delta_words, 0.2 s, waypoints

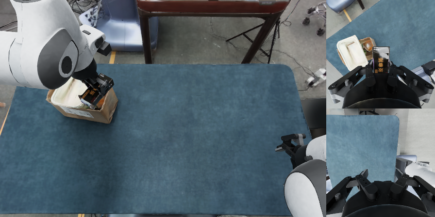R 329 546 60, 1 100 1, 2 1 -100, 85. L -212 548 303, 1 100 0, 86 -1 -51, 43. Camera 867, 0 92 39, 100 0 0

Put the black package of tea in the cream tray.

R right 0 L left 28 up 8 away 17 ccw 3 close 40
